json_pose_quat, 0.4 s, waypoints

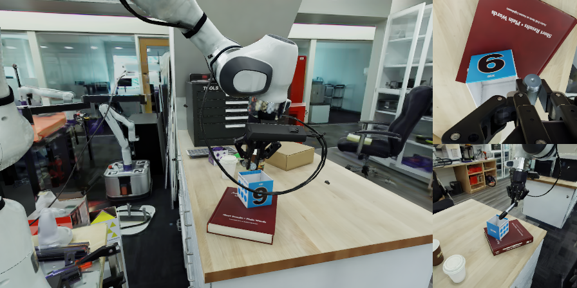R 563 114 211, 1 31 -95, -96 26 7, 21. Camera 233 -439 464, 35 89 -28, 93 -37 -1
{"arm": {"position": [0.563, 0.114, 0.211], "rotation": [0.099, -0.596, 0.788, 0.121], "gripper": 0.021}}

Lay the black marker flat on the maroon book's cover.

{"arm": {"position": [0.532, 0.106, 0.109], "rotation": [0.191, -0.627, 0.735, 0.172], "gripper": 0.000}}
